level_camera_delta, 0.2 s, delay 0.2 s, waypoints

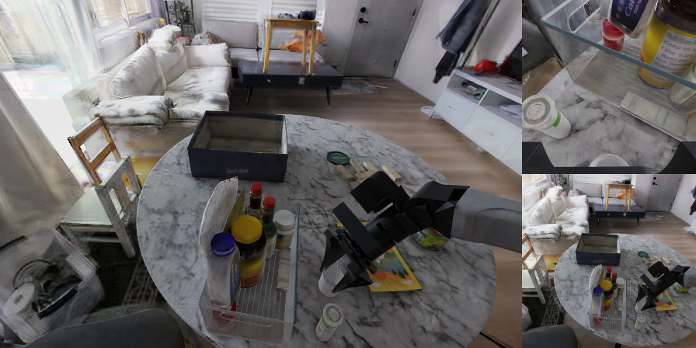R 173 472 249, -71 65 -26, -36 -1 93, 43. Camera 516, 4 63 78, 100 -6 0

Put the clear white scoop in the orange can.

R520475505499512499493
